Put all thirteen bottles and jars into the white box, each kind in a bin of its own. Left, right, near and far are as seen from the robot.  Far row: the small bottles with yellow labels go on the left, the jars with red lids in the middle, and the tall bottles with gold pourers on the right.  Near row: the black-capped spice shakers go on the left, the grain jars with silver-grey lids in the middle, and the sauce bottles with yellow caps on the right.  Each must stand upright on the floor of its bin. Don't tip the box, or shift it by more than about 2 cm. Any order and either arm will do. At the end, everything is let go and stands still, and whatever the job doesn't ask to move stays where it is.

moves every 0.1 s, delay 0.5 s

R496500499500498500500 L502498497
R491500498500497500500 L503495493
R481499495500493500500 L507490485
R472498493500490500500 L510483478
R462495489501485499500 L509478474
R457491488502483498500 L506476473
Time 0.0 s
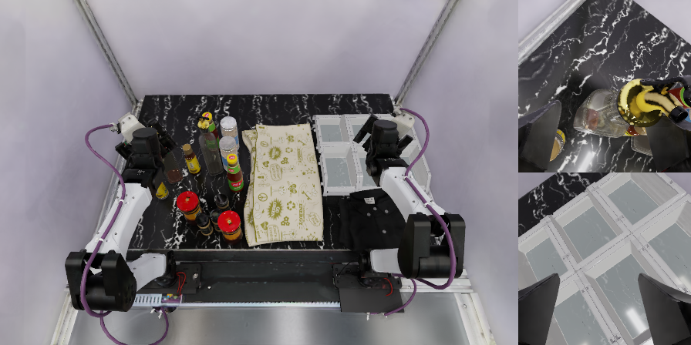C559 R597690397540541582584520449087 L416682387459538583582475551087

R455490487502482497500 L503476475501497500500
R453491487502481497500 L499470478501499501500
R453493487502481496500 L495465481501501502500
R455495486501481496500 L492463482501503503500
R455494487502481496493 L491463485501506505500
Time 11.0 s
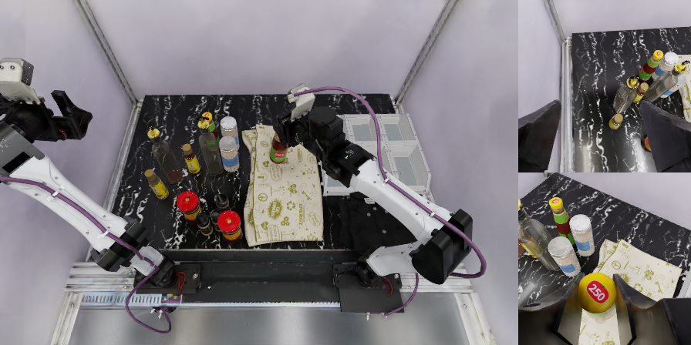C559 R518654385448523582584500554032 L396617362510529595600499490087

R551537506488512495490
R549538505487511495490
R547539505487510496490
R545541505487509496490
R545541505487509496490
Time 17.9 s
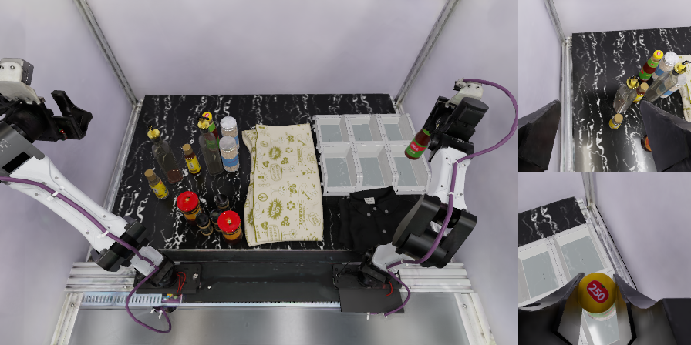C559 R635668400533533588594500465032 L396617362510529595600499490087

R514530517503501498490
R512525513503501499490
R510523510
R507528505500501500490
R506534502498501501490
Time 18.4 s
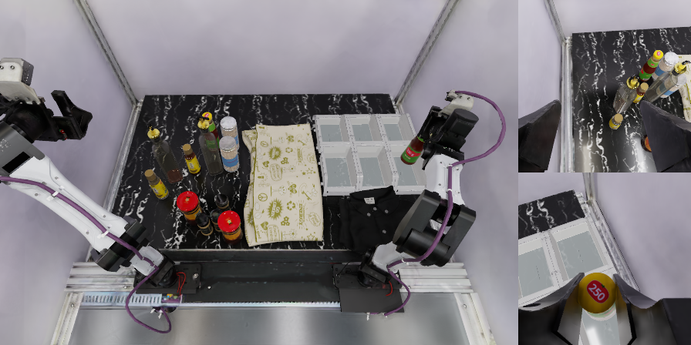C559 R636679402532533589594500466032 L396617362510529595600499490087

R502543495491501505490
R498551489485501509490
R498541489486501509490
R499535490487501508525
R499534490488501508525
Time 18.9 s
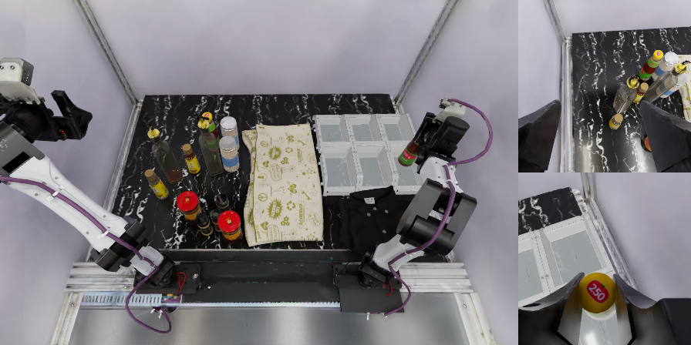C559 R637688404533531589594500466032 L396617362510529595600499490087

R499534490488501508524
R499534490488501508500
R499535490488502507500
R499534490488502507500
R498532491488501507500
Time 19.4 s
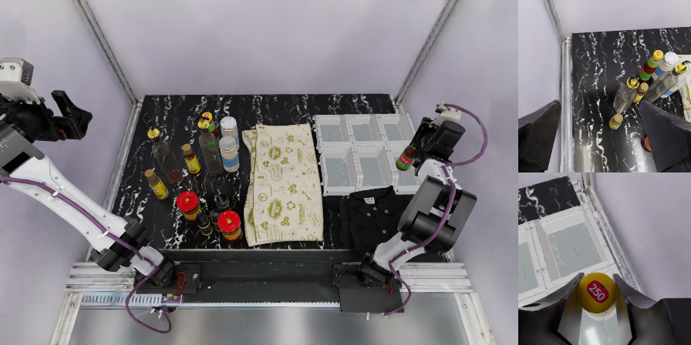C559 R637692404532534588594500466054 L396617362510529595600499490087

R498517491491501505500
R498496491496501502500
R497473491502501499500
R496457489506500496500
R493447483508499495500
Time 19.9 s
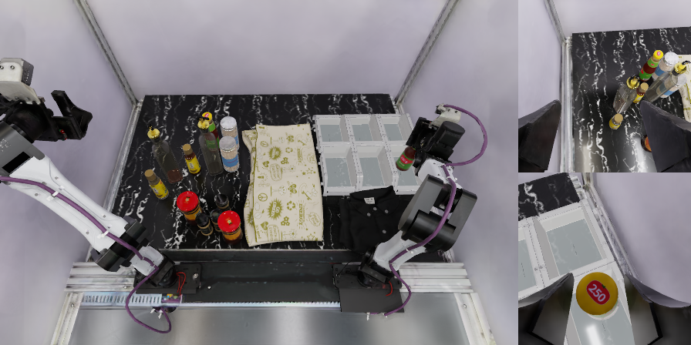C559 R637696403531538587594501466056 L396617362510529595600499490087

R492443479508498495500
R482453474505495497500
R473465471501492499500
R461480473498488500500
R453490475496485501500
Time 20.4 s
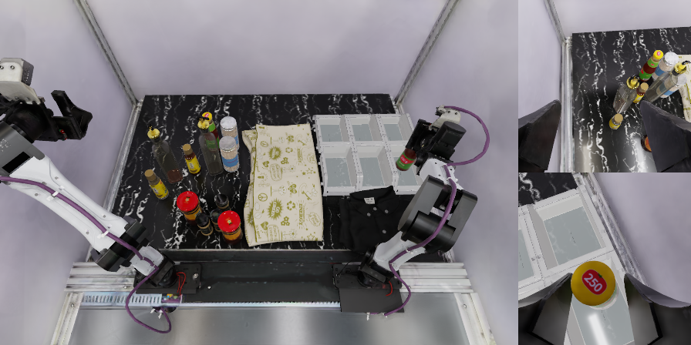C559 R637691400532539586594502465056 L396617362510529595600499490087

R447501481495483502500
R442510485494481503500
R438517488493480503500
R436520490492479503500
R437519491492480503500
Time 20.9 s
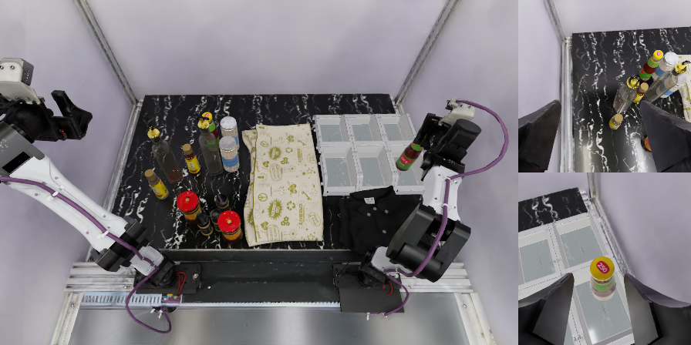C559 R630673392528529591596499471056 L396617362510529595600499490087

R439518491493480502500
R440519491493481502506
R441519491493481502506
R441518491493481501505
R442518491493481501506
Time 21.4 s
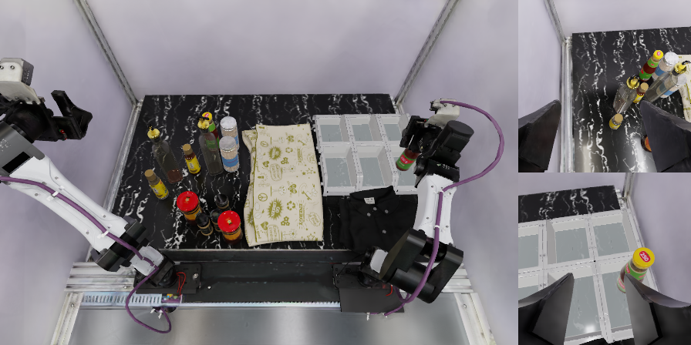C559 R612671390509531595600499491056 L396617362510529595600499490087

R442517491494481501505
R444516491494482501500
R444514491495482500506
R444514491495481500506
R445513492495481500500
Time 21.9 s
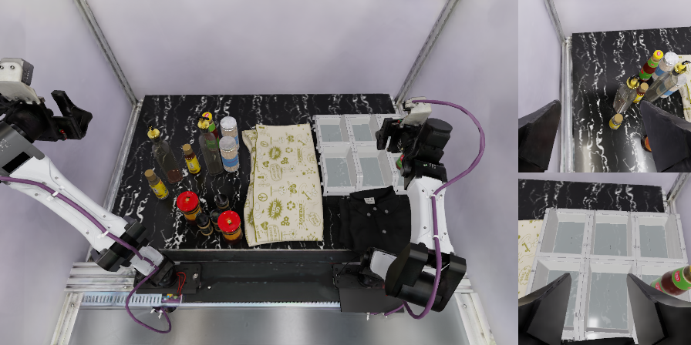C559 R592671390487533593599499514063 L396617362510529595600499490087

R446513493495482499505
R447512494494482499505
R447509495495482499500
R448505496497482499500
R448503496498482499500
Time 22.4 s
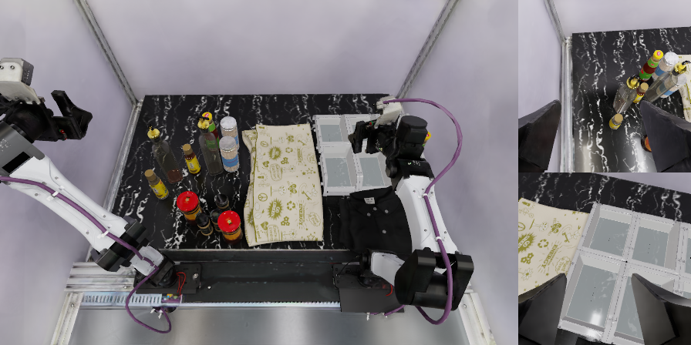C559 R573672390467535588594499535072 L396617362510529595600499490087

R447504495498482499500
R447503496498482499505
R447502497499482499505
R447502497499482499500
R447503497500482499500
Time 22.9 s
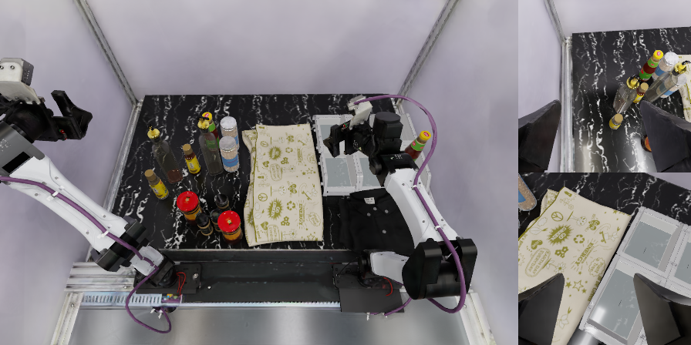C559 R554676390450539577584501554077 L396617362510529595600499490087

R447504497500482499500
R448504498501482500500
R448505499501482500500
R448506499501482500500
R448507498502482500500
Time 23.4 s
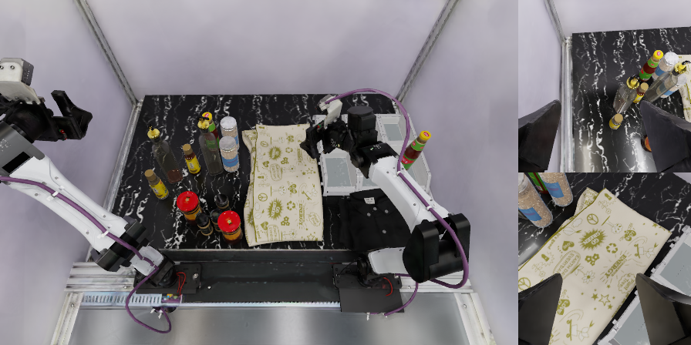C559 R535678390436543564572502570081 L396617362510529595600499490087

R448509498502483500500
R449512498502483500500
R450513499502484500500
R453514499502485501500
R457513498501486501500
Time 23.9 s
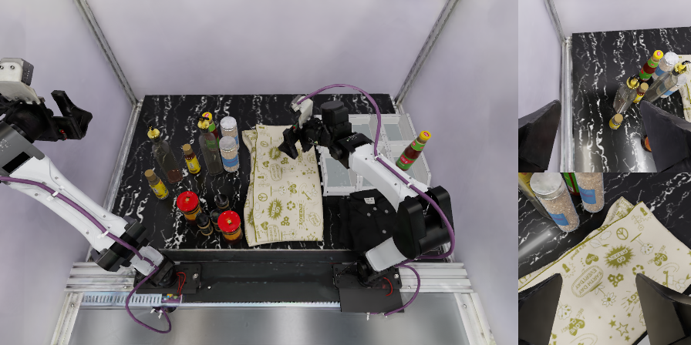C559 R517682392426545550557502582081 L396617362510529595600499490087

R465509497501488501500
R469506497502490501500
R474504495502491501500
R476504494502492501500
R479503494501493501500
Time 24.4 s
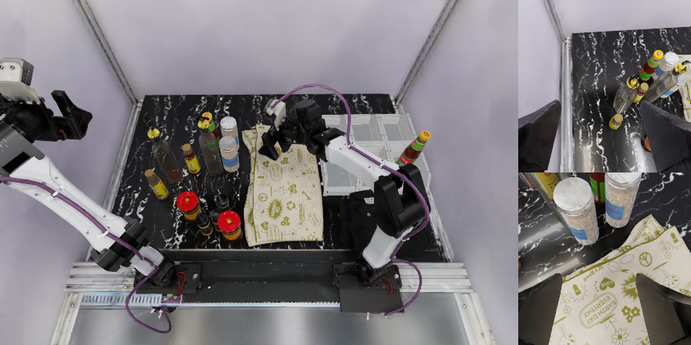C559 R501690394419546538543502590081 L396617362510529595600499490087

R481503494501494501500
R482502494501494501500
R483502493501494501500
R483502493501494501500
R484502492500494501500
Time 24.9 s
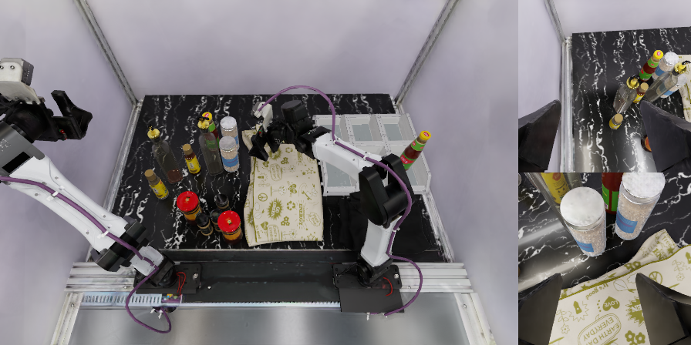C559 R494693395417546533537501593081 L396617362510529595600499490087

R484502492500494501500
R487500492500495501500
R489500491500495501500
R490499491500496501500
R491498491500496501500
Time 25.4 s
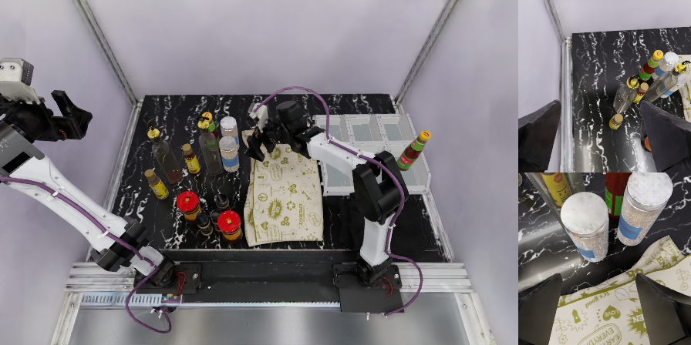C559 R491695396416545531535501594081 L396617362510529595600499490087

R491498491500496501500
R491499491500496501500
R492499492500496500500
R494499494
R498500498
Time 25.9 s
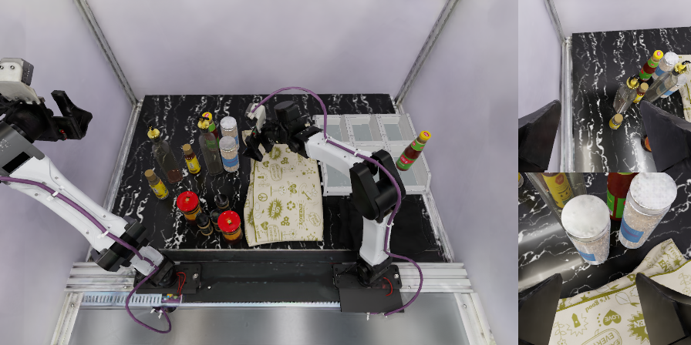C559 R490696396416545530534501594081 L396617362510529595600499490087

hold
R502503500
R502503500
R502503500
R502502500
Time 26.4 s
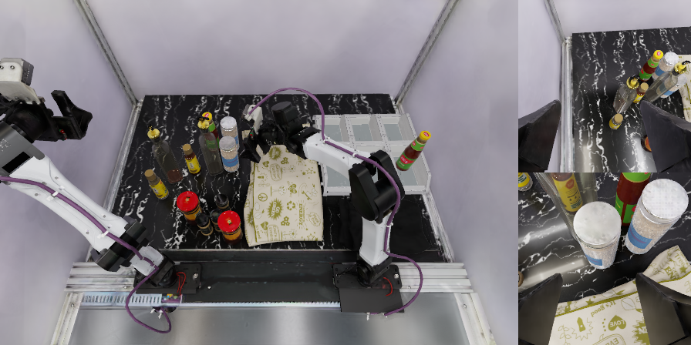C559 R487694394414544527530500595081 L396617362510529595600499490087

R502502500
hold
hold
hold
hold
hold
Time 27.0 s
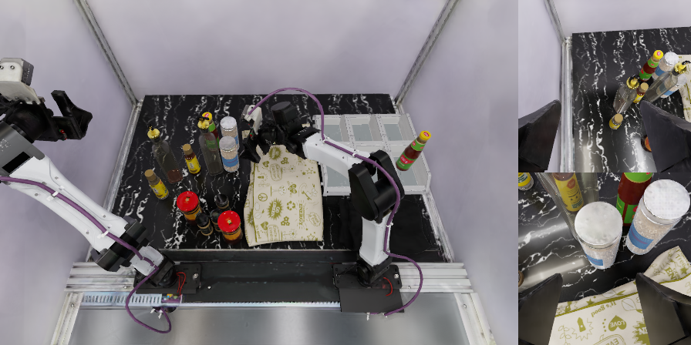C559 R487695394414544527530501595081 L396617362510529595600499490087

R493500504502500501500
R486501508503500502500
R475507513502501502500
R466513515
R461516515
R460518514501502501500
R469513513500503501500
R476507512501504501500
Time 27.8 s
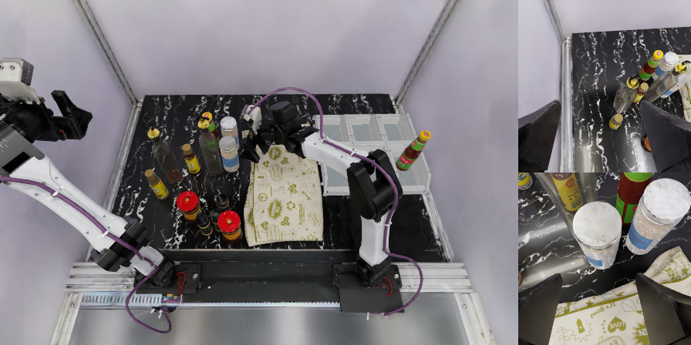C559 R485697396414545526530501596081 L396617362510529595600499490087

R488500508501504501500
R495495506501504502500
R498493504501504502495
R498494504501504502495
R498494504501504502500
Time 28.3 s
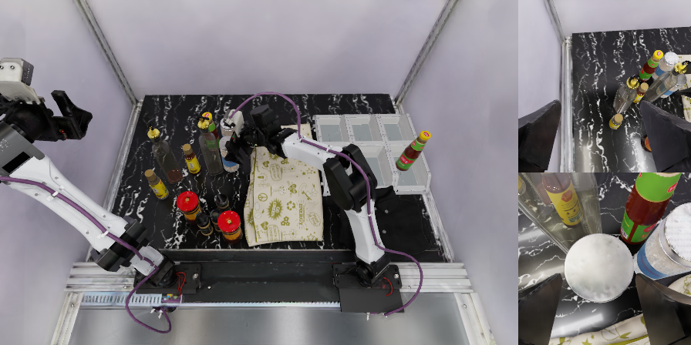C559 R471706399414546523527501596081 L396617362510529595600499490087

R498494504501503502500
R498494504501503502500
R498494503501502501500
R499495502501502501460
R499496501501501501460
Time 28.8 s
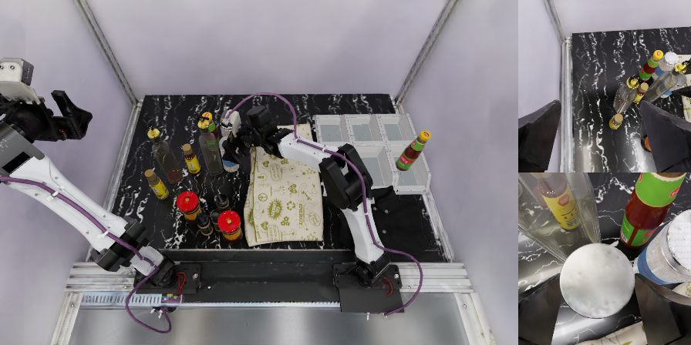C559 R470706399415546524528502596077 L396617362510529595600499490087

R499496500501500501460
R500497500501500501460
R500497500501500501460
R500497500501500500460
R498483502504499503490
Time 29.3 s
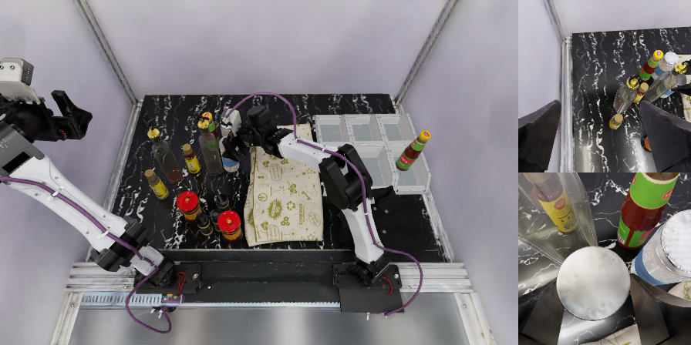C559 R470705400415545527531502595060 L396617362510529595600499490087

R496470505507499506490
R496460505507499506490
R495451505507499506490
R510436498505499505490
R525423491502500504490
R525429490502499504490
R518437492503499505490
R511452498504498505490
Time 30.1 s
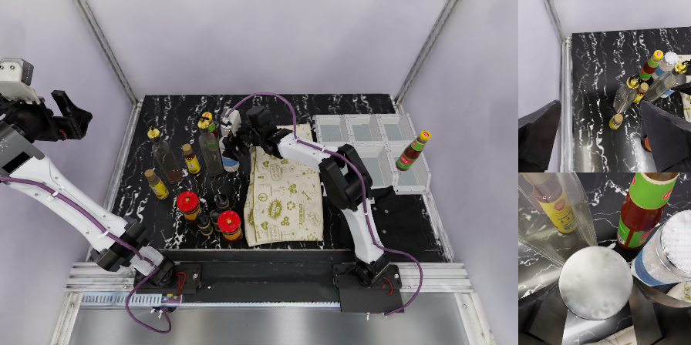C559 R470705400415545527531502595060 L396617362510529595600499490087

R506470500503498504490
R504477499502498503490
R503475501503498504490
R502474502503498504490
R501474502504498505490
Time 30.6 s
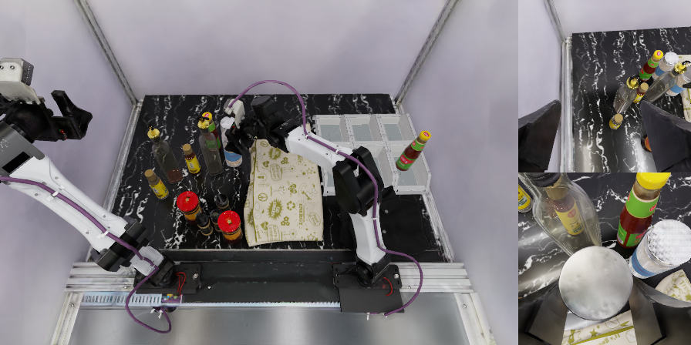C559 R474691398415544528532501595060 L396617362510529595600499490087

R500478501504499504490
R511483499503502502490
R522488498502506501490
R536494499500511499490
R547503500498515497490
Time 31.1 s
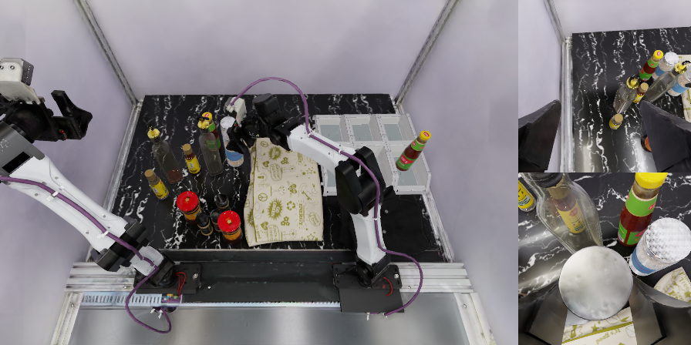C559 R475690398415545527531503595060 L396617362510529595600499490087

R550509504497518496490
R550514506496519495490
R550517507496520495490
R550518506495520495490
R551518505495521496490
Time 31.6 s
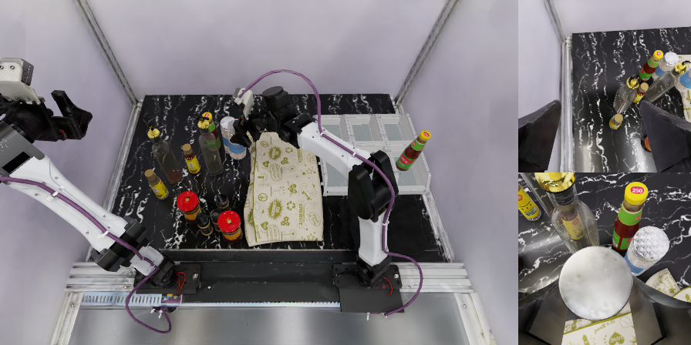C559 R483678396414540532535500594060 L396617362510529595600499490087

R551518505495521496490
R551519504495521496490
R552519505495520497490
R552521505494520497490
R553523505493520496490
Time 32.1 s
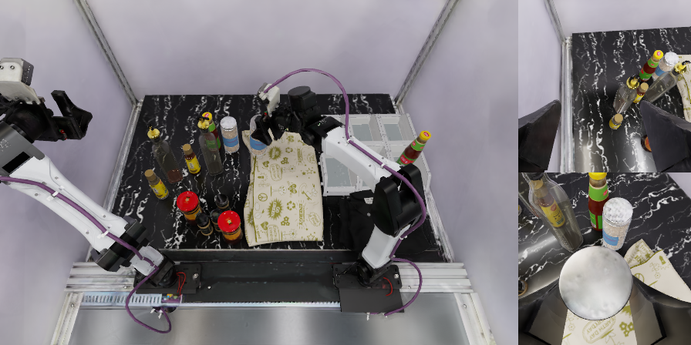C559 R501673397422540548552499586060 L396617362510529595600499490087

R552523505493521496490
R552524504492521496490
R552526503492521497490
R553527503492521497490
R554528503492520497490
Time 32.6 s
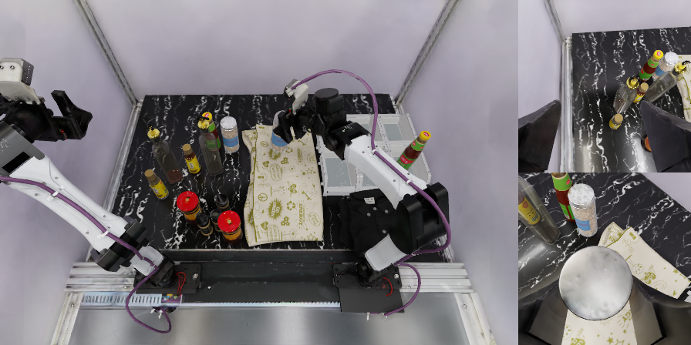C559 R520669397432538563568499574060 L396617362510529595600499490087

R553528504492520497490
R553529504492520497490
R553530504491520497490
R553531504491520498490
R554532504491520498490
